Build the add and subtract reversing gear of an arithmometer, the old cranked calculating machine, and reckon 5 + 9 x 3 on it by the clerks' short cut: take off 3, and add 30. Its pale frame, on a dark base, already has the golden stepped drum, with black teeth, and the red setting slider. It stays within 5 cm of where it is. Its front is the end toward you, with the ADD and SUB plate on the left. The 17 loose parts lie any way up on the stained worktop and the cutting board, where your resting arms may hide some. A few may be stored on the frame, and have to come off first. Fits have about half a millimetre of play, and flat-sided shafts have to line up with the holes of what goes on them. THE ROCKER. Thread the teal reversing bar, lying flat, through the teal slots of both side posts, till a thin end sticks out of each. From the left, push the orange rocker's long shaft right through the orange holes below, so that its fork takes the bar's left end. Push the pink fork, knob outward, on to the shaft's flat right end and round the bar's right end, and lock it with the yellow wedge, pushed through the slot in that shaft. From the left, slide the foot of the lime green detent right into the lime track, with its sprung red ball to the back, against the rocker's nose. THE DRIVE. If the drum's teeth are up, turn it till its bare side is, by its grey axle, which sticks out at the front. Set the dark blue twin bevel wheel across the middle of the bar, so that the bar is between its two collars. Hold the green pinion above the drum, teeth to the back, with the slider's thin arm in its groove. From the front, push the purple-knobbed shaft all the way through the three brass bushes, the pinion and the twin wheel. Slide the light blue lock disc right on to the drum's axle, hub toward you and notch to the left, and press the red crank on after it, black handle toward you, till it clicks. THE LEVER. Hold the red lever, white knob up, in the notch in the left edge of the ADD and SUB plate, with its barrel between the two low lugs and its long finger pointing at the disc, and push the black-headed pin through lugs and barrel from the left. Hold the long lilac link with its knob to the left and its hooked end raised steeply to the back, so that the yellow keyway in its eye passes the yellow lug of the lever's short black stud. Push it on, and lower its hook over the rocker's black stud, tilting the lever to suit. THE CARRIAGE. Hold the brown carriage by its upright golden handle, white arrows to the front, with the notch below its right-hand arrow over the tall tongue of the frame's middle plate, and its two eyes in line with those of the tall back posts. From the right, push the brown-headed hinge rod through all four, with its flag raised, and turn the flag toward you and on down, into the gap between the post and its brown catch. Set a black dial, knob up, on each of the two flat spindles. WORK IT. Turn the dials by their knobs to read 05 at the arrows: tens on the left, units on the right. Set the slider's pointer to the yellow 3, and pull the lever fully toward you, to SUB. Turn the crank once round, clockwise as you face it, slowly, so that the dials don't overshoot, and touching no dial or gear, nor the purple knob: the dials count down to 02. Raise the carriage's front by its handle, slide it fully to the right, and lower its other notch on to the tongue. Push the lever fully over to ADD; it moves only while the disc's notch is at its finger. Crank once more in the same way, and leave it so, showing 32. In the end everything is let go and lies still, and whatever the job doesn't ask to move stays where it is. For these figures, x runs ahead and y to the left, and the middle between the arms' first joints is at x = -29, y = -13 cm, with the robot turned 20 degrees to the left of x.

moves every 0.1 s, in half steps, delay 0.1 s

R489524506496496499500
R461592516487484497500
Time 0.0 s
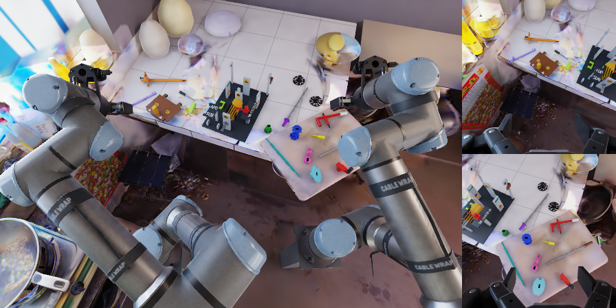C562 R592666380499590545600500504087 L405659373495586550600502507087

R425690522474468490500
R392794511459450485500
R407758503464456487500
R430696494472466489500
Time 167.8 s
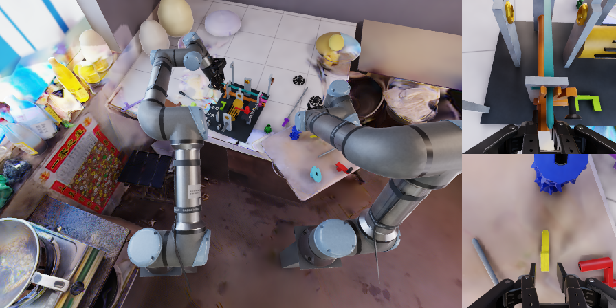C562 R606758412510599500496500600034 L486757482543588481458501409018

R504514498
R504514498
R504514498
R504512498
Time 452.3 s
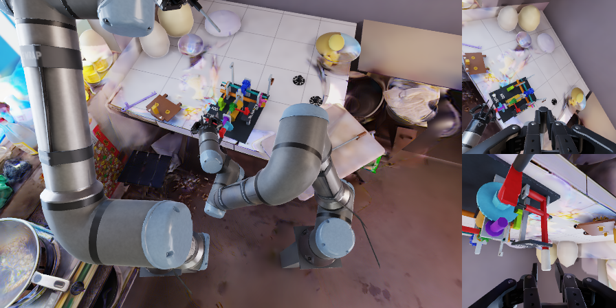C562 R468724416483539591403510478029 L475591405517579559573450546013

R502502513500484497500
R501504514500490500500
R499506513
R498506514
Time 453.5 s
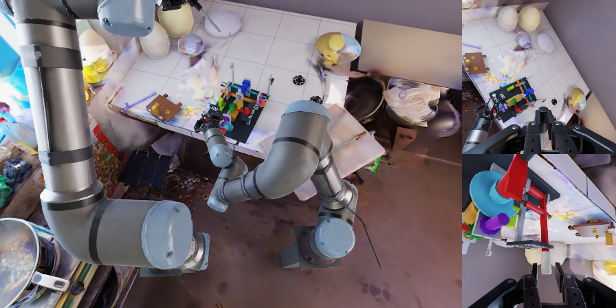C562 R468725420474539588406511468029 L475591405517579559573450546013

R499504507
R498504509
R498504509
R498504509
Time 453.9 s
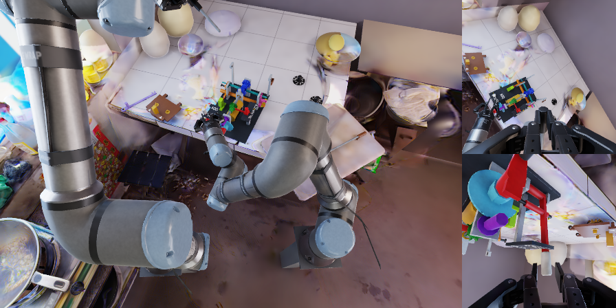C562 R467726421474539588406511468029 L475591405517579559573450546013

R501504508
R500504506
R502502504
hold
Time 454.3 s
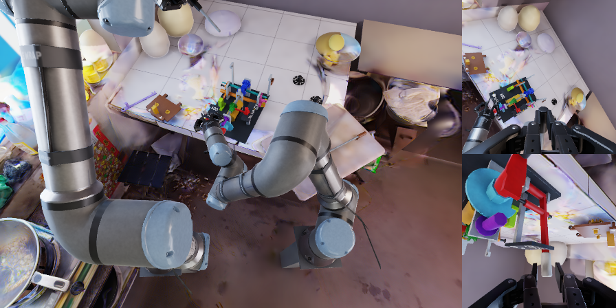C562 R467726422474539588406511468029 L475591405517579559573450546013

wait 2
R499504507501498499500
R496508510
R495510514
R494510516503500497500
R493510517
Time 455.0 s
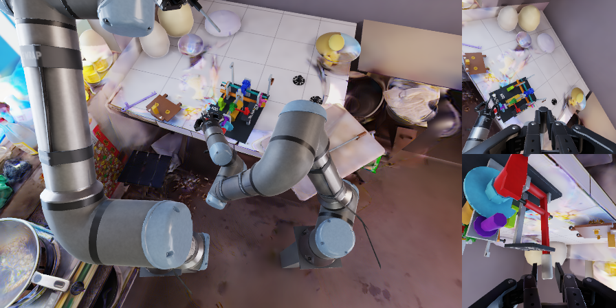C562 R467727423474539588406511467029 L475591405517579559573450546013

R494508516
R494506513
R495506512
R496504510503500500500
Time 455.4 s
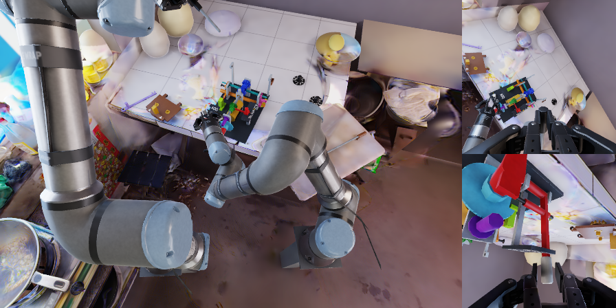C562 R466728425474538589406513467029 L475591405517579559573450546013

R496504510
R496504510
R496504510
R498504509
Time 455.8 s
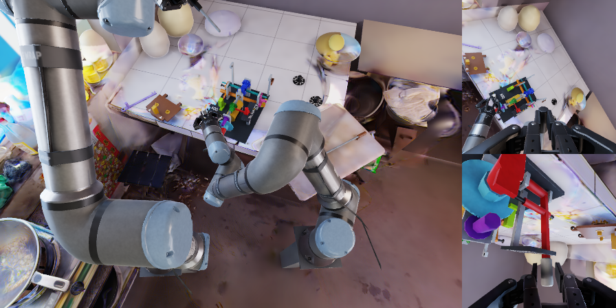C562 R466728426474538589406513467029 L475591405517579559573450546013

R498504509
R498504506
R498504506
R498502506
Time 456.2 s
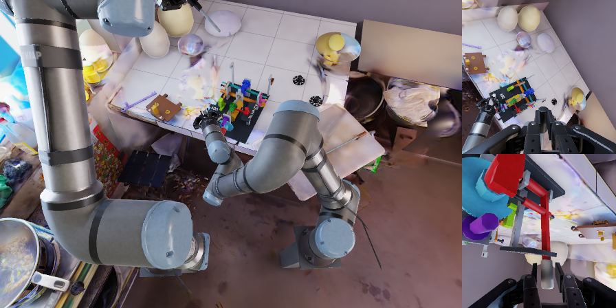C562 R465729427474537589406513467029 L475591405517579559573450546013

R498502506
R499502507
R499504507
R499504507
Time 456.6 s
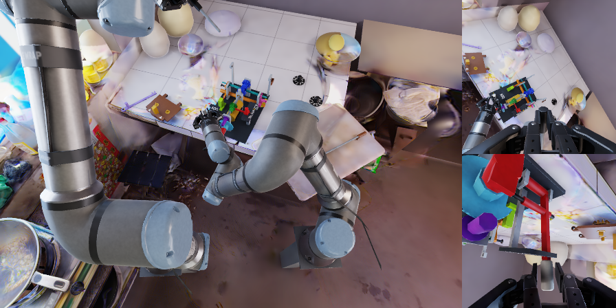C562 R465729428474537589406513467029 L475591405517579559573450546013

R499504507
R498502506
R499502504
hold
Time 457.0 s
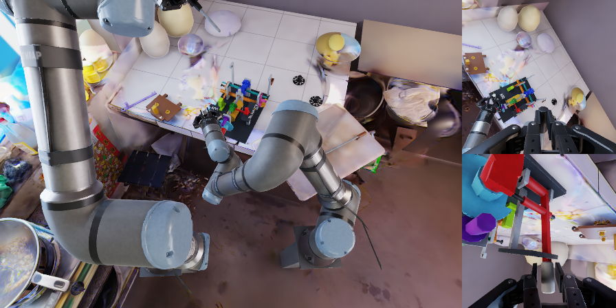C562 R465730429474537589406513467029 L475591405517579559573450546013

R499500501500500500471
R499500501500500500471
R500500500500500500471
hold
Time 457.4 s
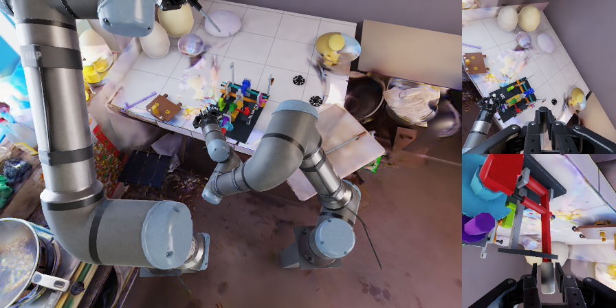C562 R465730429474537589406513467025 L475591405517579559573450546013

R500500500500500500480
R500500500500500500481
R500500500500500500481
R500500500500500500481
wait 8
R500498503
R500494503497500500490
R500492506496500502490
R499490507494498500490
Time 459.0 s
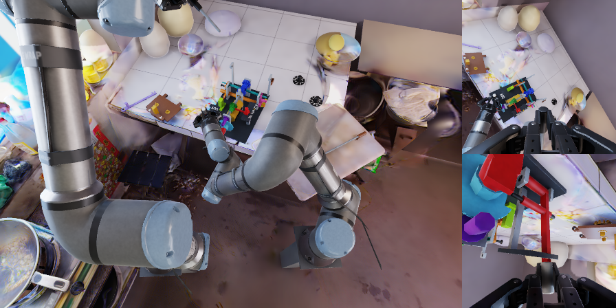C562 R465730430474538589406513467018 L475591405517579559573450546013

R500490506
R499490504
R499492501
R499492501
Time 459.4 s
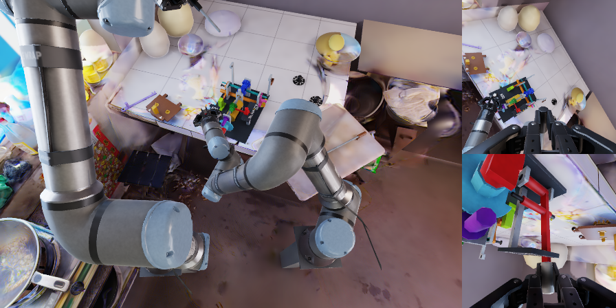C562 R465729430474539588407513466018 L475591405517579559573450546013

R500494500
R500494500
R500494500
R500496500
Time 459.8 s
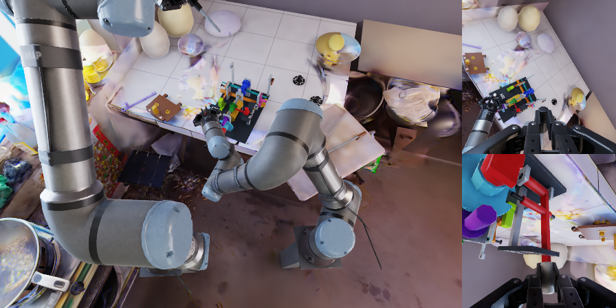C562 R465729430473540588407512466018 L475591405517579559573450546013

hold
hold
L495530530494498500490
L478620609480492498490
L447762707459484495490
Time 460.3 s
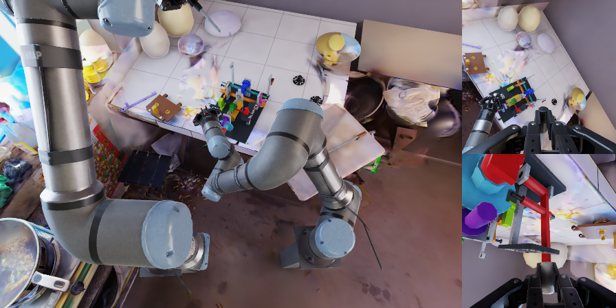C562 R465728430473539588407512466018 L475592406517579558573450547013

L449748693461484495490
L459702651469488496490
L430812684456480493490
L442752641464484495490
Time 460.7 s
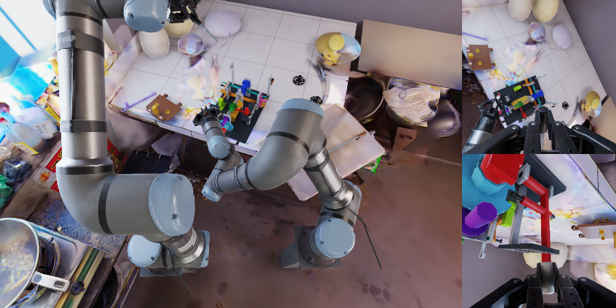C562 R465728430473539588407512466018 L470618428515587547569457558013

L451706609471488496490
L416844634454480491490
L431782602463484494490
L444732578470486495490
